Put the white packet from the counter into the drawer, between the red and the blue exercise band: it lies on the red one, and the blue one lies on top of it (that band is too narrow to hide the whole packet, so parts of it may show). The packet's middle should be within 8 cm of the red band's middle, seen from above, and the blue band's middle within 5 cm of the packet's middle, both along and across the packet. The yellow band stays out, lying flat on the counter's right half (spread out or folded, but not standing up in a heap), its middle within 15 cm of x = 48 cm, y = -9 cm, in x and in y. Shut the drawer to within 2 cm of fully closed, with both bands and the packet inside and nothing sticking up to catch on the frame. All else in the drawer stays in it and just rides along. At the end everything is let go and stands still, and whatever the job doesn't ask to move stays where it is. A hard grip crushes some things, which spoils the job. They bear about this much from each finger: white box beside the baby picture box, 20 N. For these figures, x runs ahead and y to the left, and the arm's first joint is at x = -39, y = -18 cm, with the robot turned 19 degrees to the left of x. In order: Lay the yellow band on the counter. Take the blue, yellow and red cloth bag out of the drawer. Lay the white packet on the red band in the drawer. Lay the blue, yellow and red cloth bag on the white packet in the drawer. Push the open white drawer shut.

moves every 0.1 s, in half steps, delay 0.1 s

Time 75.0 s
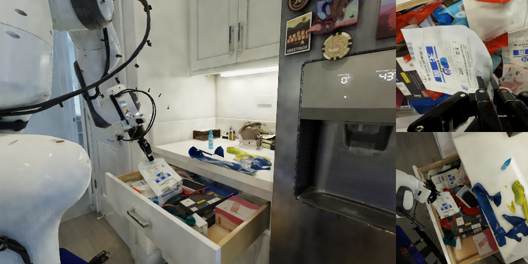C510 R445574467535592517451502587009e431456353

R468580561
R468584561
R471576555
R476576552
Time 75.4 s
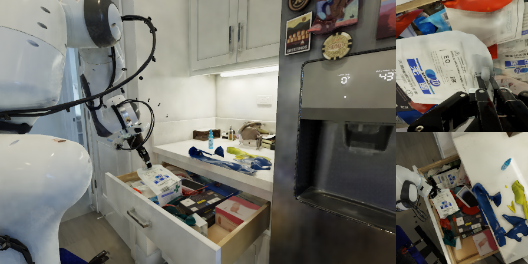C510 R441585473534592517451502587009e431462362

R479574551
R484574546
R485574542
R488556534
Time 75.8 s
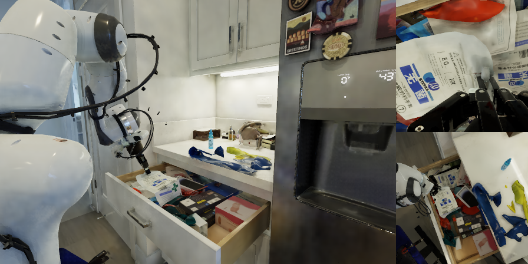C510 R438594478534592517451502587009e431468370

R489550530
R492544527
R492542525
R493538521
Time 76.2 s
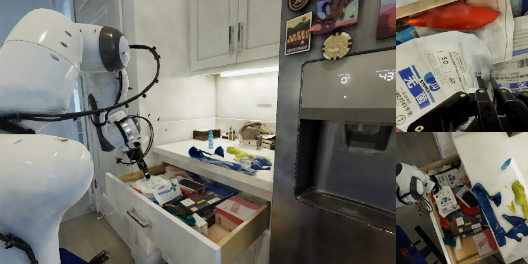C510 R437600480534592517451502587009e430472374

R493534521
R494530519
R494528519
R494528517
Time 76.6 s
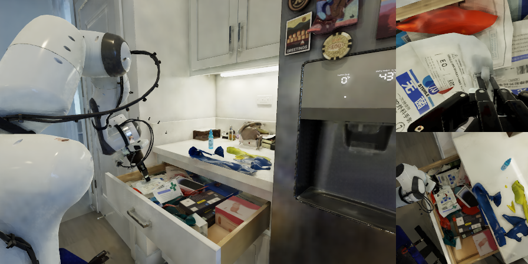C510 R436604482534592517451502587009e430475377

R494528517
R495524515
R495518513
R495514511
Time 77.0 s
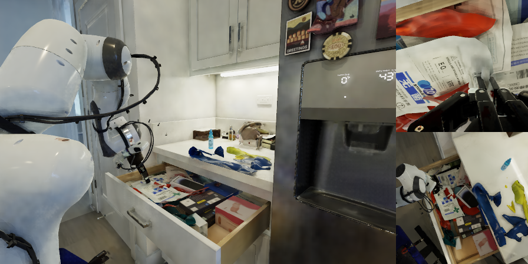C510 R436606483534592517451502587009e429476378

R495510511
R496508509
R496508507
R497506503
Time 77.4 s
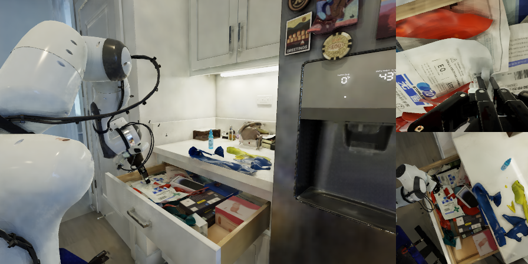C510 R436607484534592519451501587009e429477378

R500504502
hold
hold
R500498498498500500523
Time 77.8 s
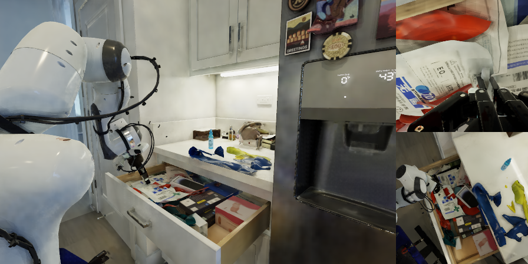C510 R436608484533592519450500587009e429477379

R500498498498500500523
R500498498498500500522
R500498498498500500513
hold
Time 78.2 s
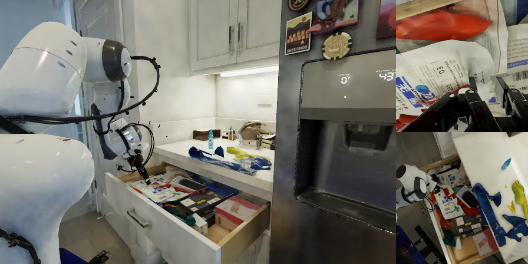C510 R436608484533592519450500587032e429477379

hold
hold
hold
hold
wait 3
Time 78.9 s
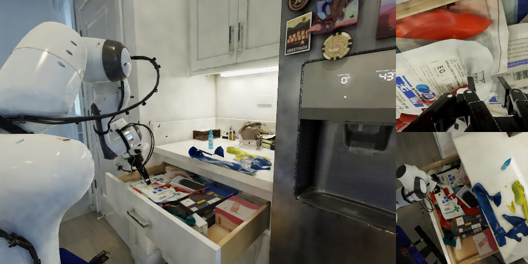C510 R436608484534592519451500587032e429477379

hold
hold
hold
hold
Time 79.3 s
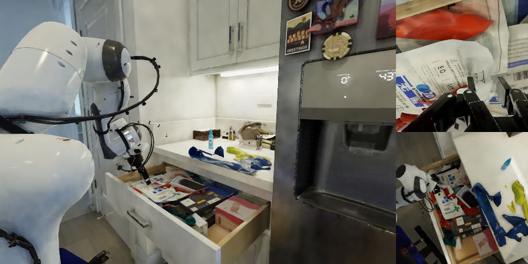C510 R436608484534592519450501587032e429477379

R500478498500500502505
R502456498500500502505
R505418495500500500512
R508386492502500500508
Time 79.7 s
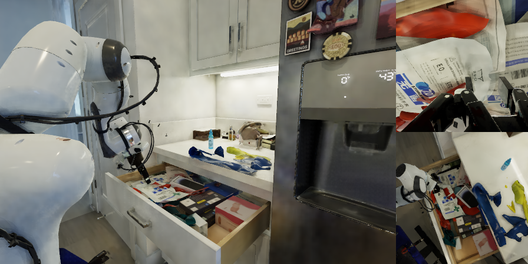C510 R436604485533592518450501587039e429475377

R521364488502502502512
R534358483502506502506
R562366479501512506500
R581380477502518511500
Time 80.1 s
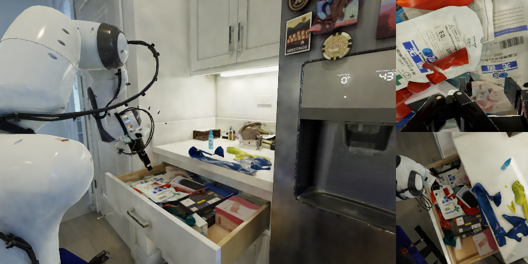C510 R439584486533593518453499588051e431469370

R595392478501522513500
R602398482503522513500
R602398486503522513500
R600398491503524513500
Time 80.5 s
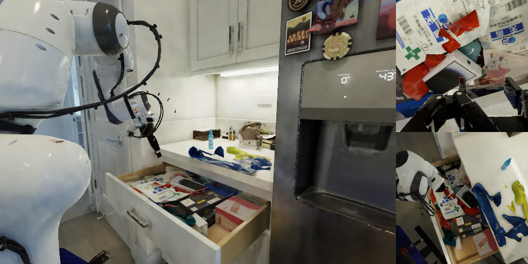C510 R455568484528595516463496593051e435463363

R602402500503524513500
R607408509503526513500
R604438521504524511500
R601464533503524507500
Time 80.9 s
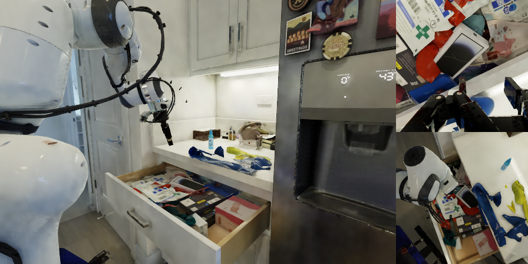C510 R470554485523596514476492597051e439462361

R595486542501522504500
R593504553501522504500
R595512560501522504500
R597514562502522502500
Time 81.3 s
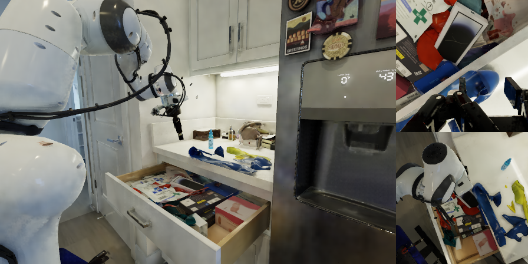C510 R482551489522597512486491599051e443466365

R575512549502516500500
R567510548502514500500
R560506542502514500500
R561504540502514500500
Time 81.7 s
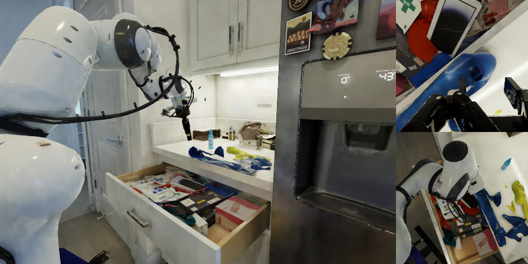C510 R491553494521597510493491599051e447473372

R558502535502514500500
R554504532502512500500
R545504528502510498500
R540504525502510498500
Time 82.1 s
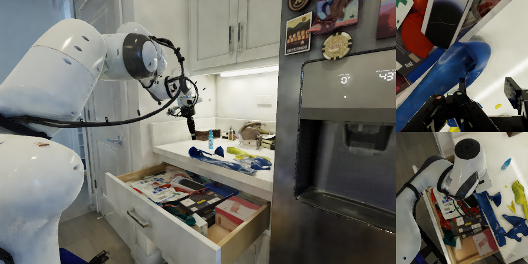C510 R497553497520597510497491600051e449478376

R536504520502508498500
R535502518502508498500
R537502516500508498500
R537502516500510498500
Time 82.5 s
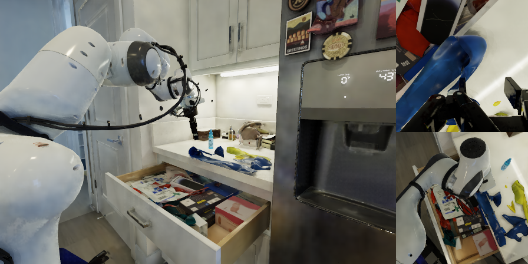C510 R499553499520598509499491600051e450481378

R533502516502508498500
R528502514502506498500
R525502510503506497500
R521502507501506496500
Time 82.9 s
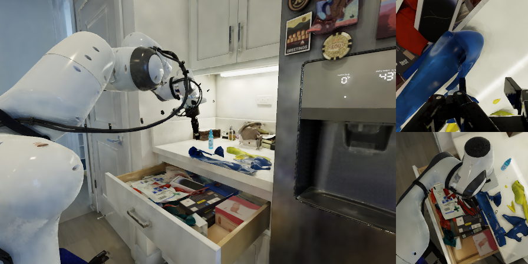C510 R501553500520598509501490600051e451484380

R520500504
R520500504
R518502504
R511502505
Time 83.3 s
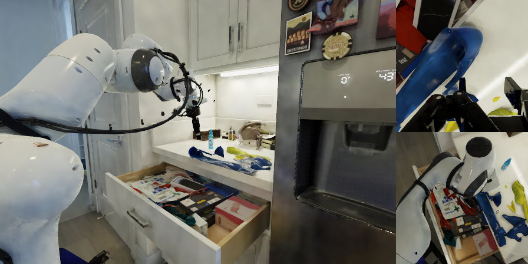C510 R503553501520597509502490600051e452485380

R505502503
hold
hold
hold
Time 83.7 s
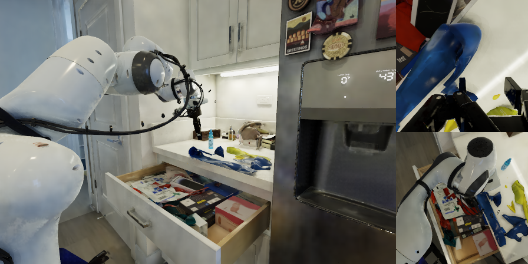C510 R503554501521597509503490599051e452486381

hold
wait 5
R506522501
R513546505
R519568508
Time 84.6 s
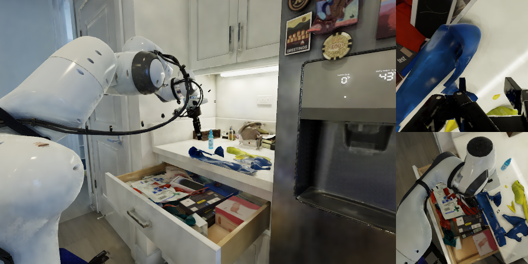C510 R504555501521597508503491600051e452487382

R522578513
R523572517
R518548518
R517536518506500499500
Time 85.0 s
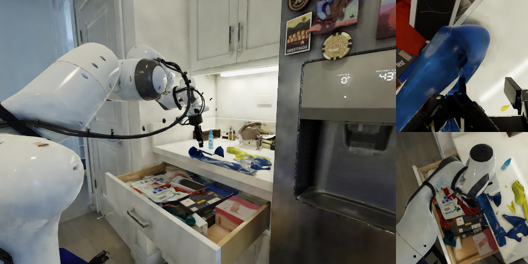C510 R506566501521598506504493600051e453491383

R515528518506500499500
R515526518506500499500
R515522518506500499500
R514522520506500499500
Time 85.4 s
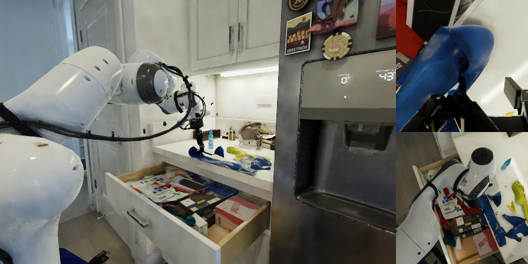C510 R507570501521598506504493600051e454493384

R512520519508498500500
R512520519508498500500
R513522517506498499500
R511520515506498499500
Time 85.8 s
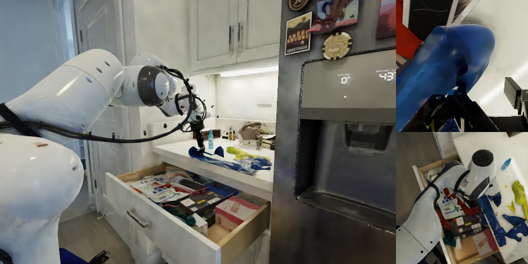C510 R508572502521598506504493600051e454494385

R509514514506498499500
R509508516506498499500
R507504514506500499460
R507502514506500499460
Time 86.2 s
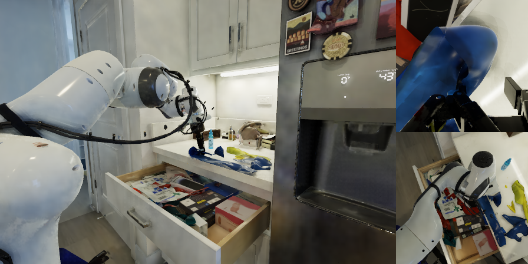C510 R508574502521598506504493600048e454495385

R507502514506500499460
R507502514506498499463
R508502512504498499472
R505504507504500501482
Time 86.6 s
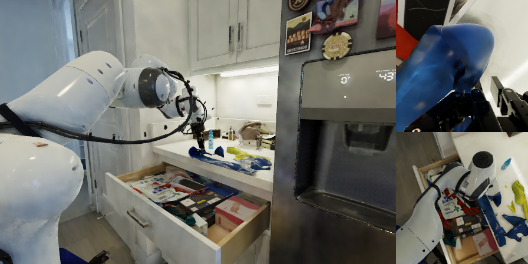C510 R508574503522597508504491600009e454495385

R501502504502500500491
R500502502502500500491
R498502502500500500491
hold
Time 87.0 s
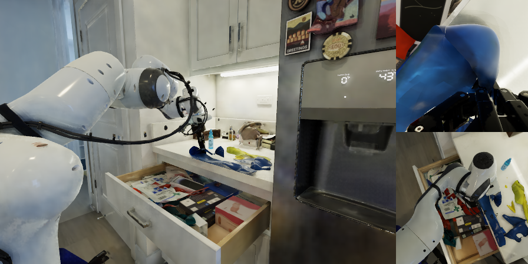C510 R509574504522597509504490599009e455495385

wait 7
R501478494
R505456489
R509426479
R511402468
R517382451
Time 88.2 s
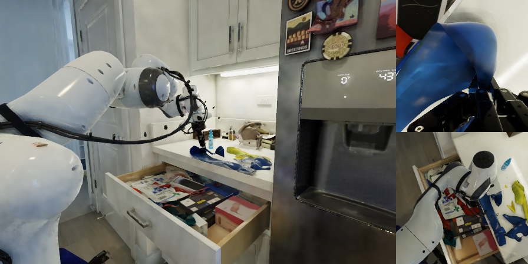C510 R510569505523597511504488599009e455493384

R520374437
R524368421495496503491
R525368405495494505491
R526370393493494505491
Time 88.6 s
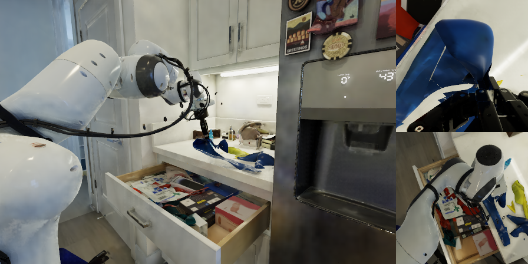C510 R515550499524596512505487599009e455486379

R522372384492494507491
R518374381492494507491
R514376380494494507491
R506382372494494507491
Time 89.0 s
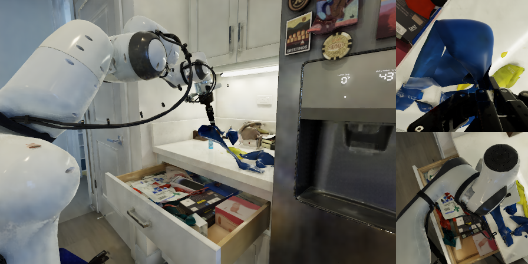C510 R521531488524596511505487599009e455475371

R497388364494494507491
R483400353495494505491
R473408343495494505491
R469442372494494507491
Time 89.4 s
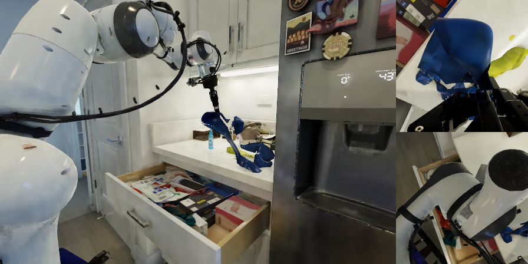C510 R524515473524596511504488599009e452465361

R464446367494494507491
R463446361494496507491
R455458359496496507491
R445466359497496505491
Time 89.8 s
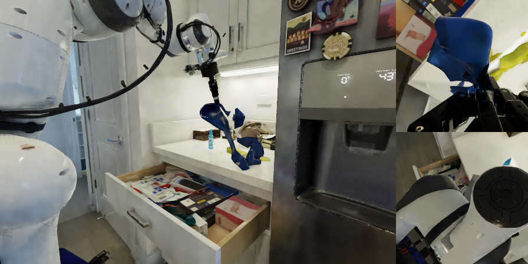C510 R522506459524597510505489599009e447457348

R436478365497494505491
R423498374497494505491
R418514381499494506491
R412524388499494504491
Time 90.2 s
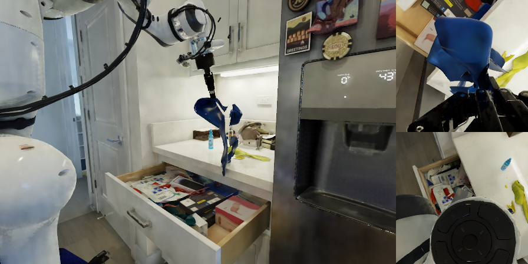C510 R514502445522597508505490599009e441451336

R430522417
R431530423
R431536425
R423544422
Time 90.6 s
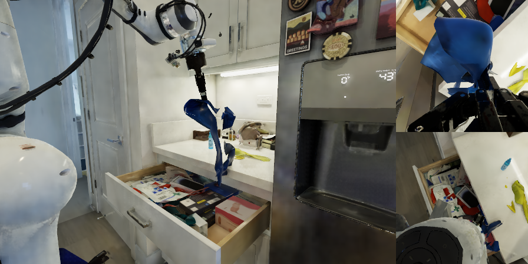C510 R505506436521597508503491600009e435448325

R439534433
R439542435
R440552438
R436566437
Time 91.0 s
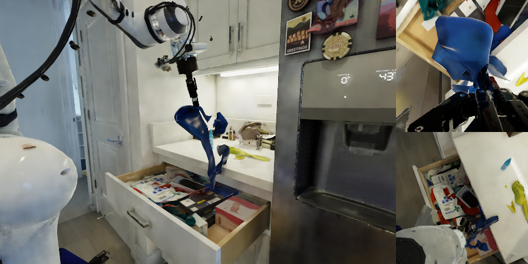C510 R498511430521598508502491600009e430447317

R448554448
R452550448
R457544452
R459544454
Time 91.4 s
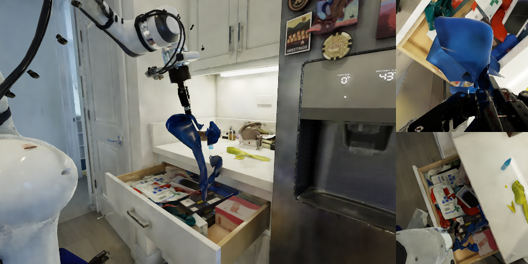C510 R491519426520598508503491600009e427447312

R462542457
R465538462
R472530467
R478526471
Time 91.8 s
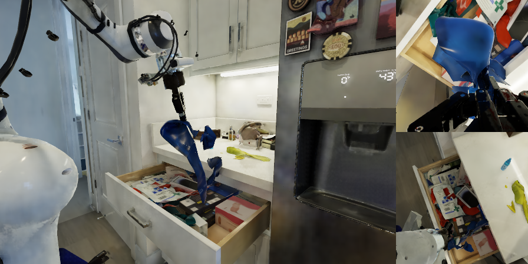C510 R487524423520598508503491600009e425447308

R480522471
R482522471
R481522473
R481522473
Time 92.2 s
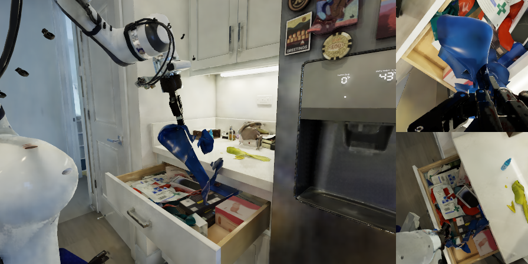C510 R485526422520598508503491600009e424448306

R483518474
R485512476
R489508477
R490504479
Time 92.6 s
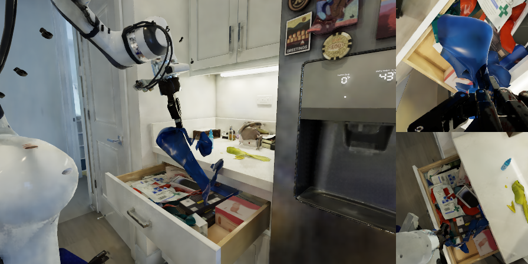C510 R484528421520598508502491600009e424448306

R492504480
R492504482
R492504482
R495502487
